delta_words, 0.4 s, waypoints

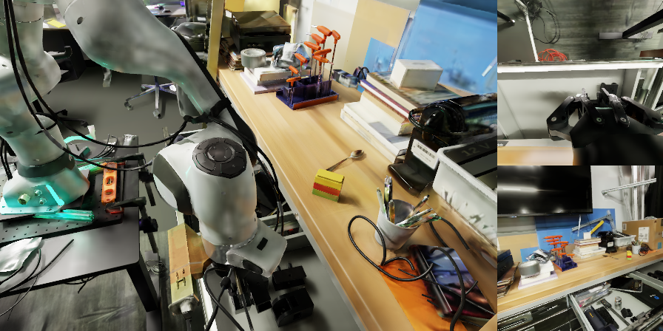R -21 558 288, 4 100 -2, -26 2 97, 40. Camera 859, 0 63 78, 100 0 0

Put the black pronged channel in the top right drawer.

R right 14 down 78 near 14 ccw 3 tipleft 1 close 39
